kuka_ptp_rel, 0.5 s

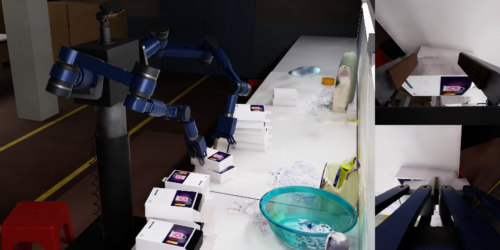R joints -16 82 -80 -108 -39 17, 373 72 91, 7 48 -88, -95 29 8, 0. L joints 22 46 -77 67 -53 76, 419 232 82, -10 -31 -95, 96 -29 0, 69. Camera 934 -1679 946, -32 88 -34, 94 34 0

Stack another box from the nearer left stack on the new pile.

R: PTP_REL {A1 0.03, A2 2.22, A3 3.03, A4 0.99, A5 0.22, A6 -1.22}
L: PTP_REL {A1 0.12, A2 1.31, A3 0.44, A4 0.63, A5 0.40, A6 -0.95}
L: GRIP(70.0)
